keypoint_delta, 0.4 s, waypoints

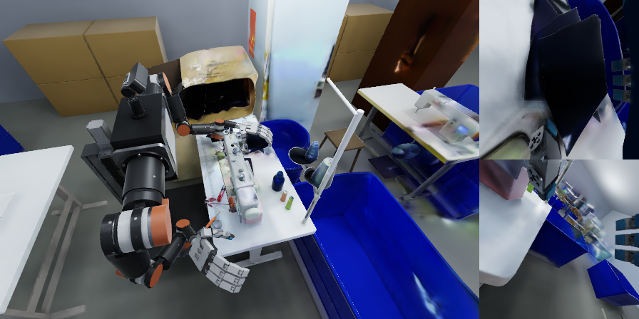R -29 929 298, 76 62 19, -23 -1 97, 142, tips -102 -34 150, -164 -201 127, -134 -219 125, -105 -237 123. L 97 1012 1055, 4 100 5, 95 -6 30, 142, tips -105 37 147, -156 203 128, -126 220 127, -94 233 127. Camera 1038, 0 74 67, 100 0 0

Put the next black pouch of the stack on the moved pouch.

Ri500500500m500500500 L516503499470513497490488504t502500500i505493504m505491505r505491504
